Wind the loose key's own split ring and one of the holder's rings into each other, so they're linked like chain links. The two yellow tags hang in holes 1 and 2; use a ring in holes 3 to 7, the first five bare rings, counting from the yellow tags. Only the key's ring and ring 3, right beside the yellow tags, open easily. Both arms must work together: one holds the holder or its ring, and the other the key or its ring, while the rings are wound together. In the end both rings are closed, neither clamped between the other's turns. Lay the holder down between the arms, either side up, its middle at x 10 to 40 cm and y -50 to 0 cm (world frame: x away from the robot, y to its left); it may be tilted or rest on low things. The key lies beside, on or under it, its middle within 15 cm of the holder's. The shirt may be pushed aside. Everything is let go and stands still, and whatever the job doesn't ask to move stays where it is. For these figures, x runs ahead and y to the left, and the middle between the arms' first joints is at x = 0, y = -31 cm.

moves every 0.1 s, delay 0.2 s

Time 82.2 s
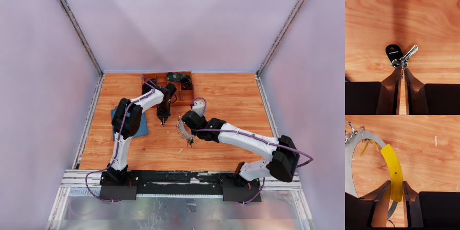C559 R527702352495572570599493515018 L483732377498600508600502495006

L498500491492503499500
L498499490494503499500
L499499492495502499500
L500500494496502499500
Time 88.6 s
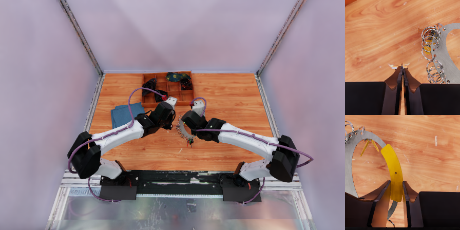C559 R527702352495572570599493515018 L495704361538568562589491455003

L513487511506498495498
L513487511506498495498
L512489510506499495498
L512489509506499495498
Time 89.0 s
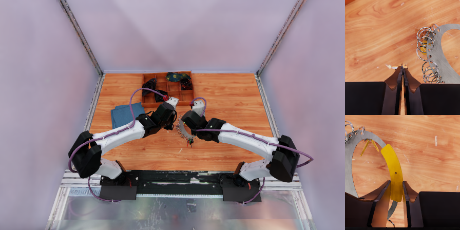C559 R527702352495572570599493515018 L496704361538568562589491455003

L511489508505499496498
L509491507504500496498
L506493505503500497498
L502497503
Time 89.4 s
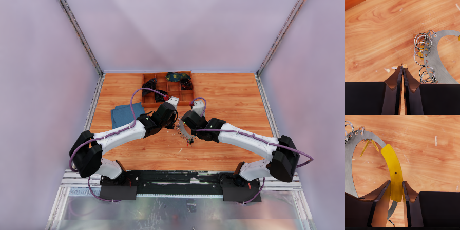C559 R527702352495572570599493515018 L498703362539565565589491455003

hold
L498502499
L498503499
L498503498
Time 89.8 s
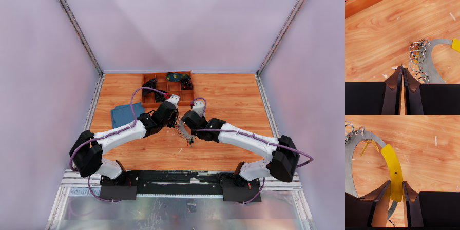C559 R527702352495572570599493515018 L500701364541562567589489455003

L498503498
L498503498
L498503499
L498503499
L498503499
L499503498498502500498
L500503498497504500498
L501503497496506499498
L501502497495507498498
L502502497495508498498
L503501496495508498498
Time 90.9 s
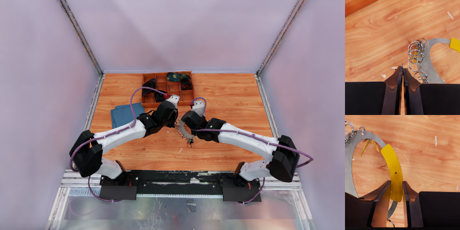C559 R527702352495572570599493515018 L500701364543563565588487454003

L504501495495509498498
L504501495494509498498
L503500496496508499498
L503500497497506499498
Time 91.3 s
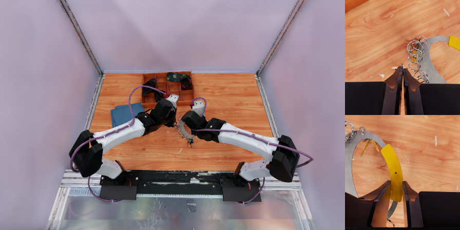C559 R527702352495572570599493515018 L500701363548564560585483451003

L504498498499505500498
L503497499499504500498
L502498500499503500498
L502497500
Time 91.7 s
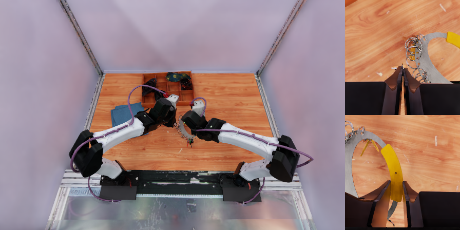C559 R527702352495572570599493515018 L501702363551565557583481448003

L502497501
L501498500
hold
hold
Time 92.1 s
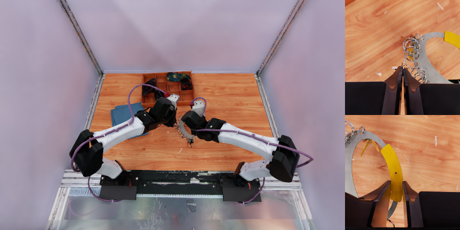C559 R527702352495572570599493515018 L501701362552565555582480446003

hold
L501500500
L502499499
L502499499
L502499500
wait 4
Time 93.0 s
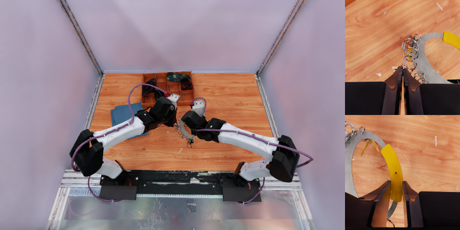C559 R527702352495572570599493515018 L501701363552566555582480446003

L502499499
L503499498
L503500498
L502500498
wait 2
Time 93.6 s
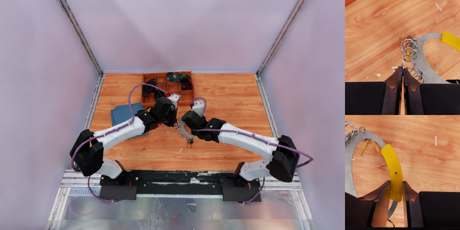C559 R527702352495572570599493515018 L502701362552565554581480446003

hold
hold
hold
hold
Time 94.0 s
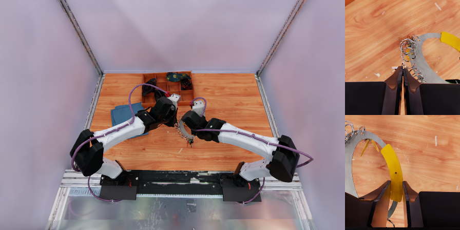C559 R527702352495572570599493515018 L502701362553565554581480446003

hold
hold
L502499501
L503498501
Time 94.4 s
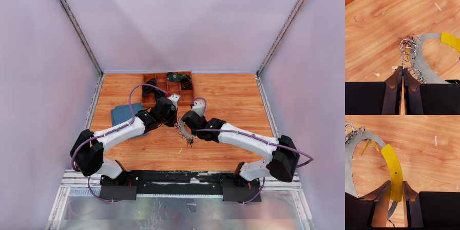C559 R527702352495572570599493515018 L502701362552566555582480446003

L503498501
L502499501
L502499500
L502499500
L502499500
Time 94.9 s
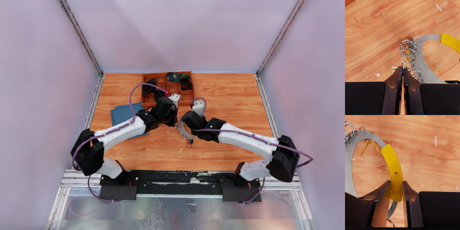C559 R528702352495572570599492515018 L502701362551566555582480447003

L502499500
L502499500
L502499500
L502499500
L502499500
L502499500
L501498500
L501498500
L503498500
L504498501
L504498501
L503498501
L502498500
L502498500
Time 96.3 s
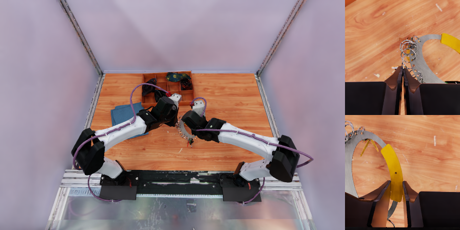C559 R528702352496572570599492515018 L503701363551566555582481447003

L501498500
L501498500
L501498500
L501498500
L501498500
L501498500
L501498500
L501498500
L501498500
L499499502
L496499504
L495500504
L496500504503502500498
L497500503504504501498
L497500503506506502498
L496500503507507502498
L496500503508508503498
L496501502508508503498
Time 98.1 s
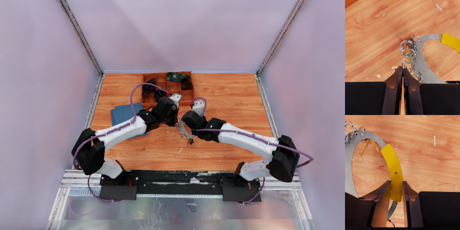C559 R528702352496572570599492515018 L503701363551566555582482445003

L495502502509509503498
L495502501509509503498
L495502501509509503498
L494502500508508503498
